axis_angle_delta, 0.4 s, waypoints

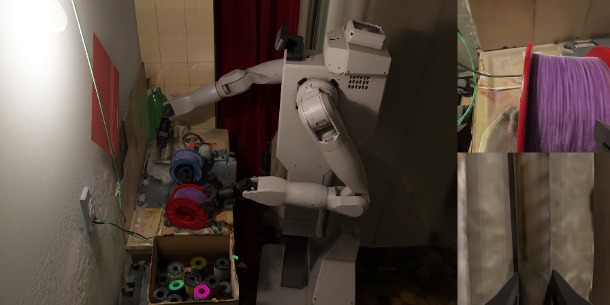R 787 -291 93, 21 39 -90, 94 19 30, 23. L 435 234 201, 92 -4 -40, -2 -100 4, 89. Camera 127 1578 1379, 12 -82 -56, -99 -14 0

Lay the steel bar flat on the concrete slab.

right position: 0.1 -0.4 0.7; rotation: 0.82 -0.22 -0.52 0.4; gripper: 3.6
